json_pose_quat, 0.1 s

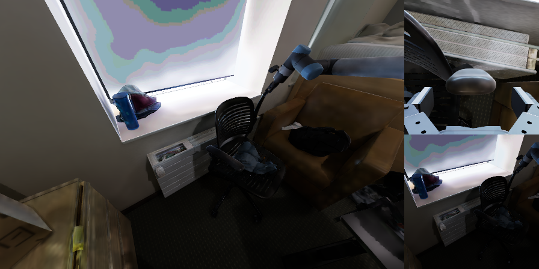R 897 246 127, 29 17 -94, 56 -83 2, 76. Camera 119 874 488, 74 -15 -65, -18 -98 2
{"arm": {"position": [0.897, 0.246, 0.127], "rotation": [0.040, -0.940, -0.293, -0.169], "gripper": 0.076}}

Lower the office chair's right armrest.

{"arm": {"position": [0.907, 0.254, 0.102], "rotation": [0.036, -0.942, -0.291, -0.165], "gripper": 0.072}}
